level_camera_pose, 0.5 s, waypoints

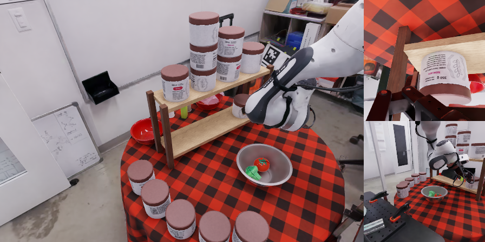R 280 577 766, -17 77 62, -96 0 -26, 88. Camera 720, -3 63 78, 100 5 0
R570644441483577562404500474088

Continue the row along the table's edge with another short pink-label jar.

R567653452482573566404500473088
